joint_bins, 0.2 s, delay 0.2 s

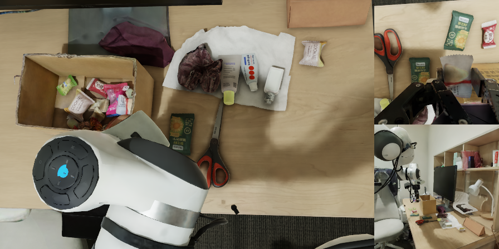R joints -31 42 69 -111 -49 127 75, 548 325 171, 10 8 -99, 23 97 10, 41. Camera 469 132 868, 19 12 -97, -14 -98 -15

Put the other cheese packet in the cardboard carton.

146 135 118 148 126 126 127 120
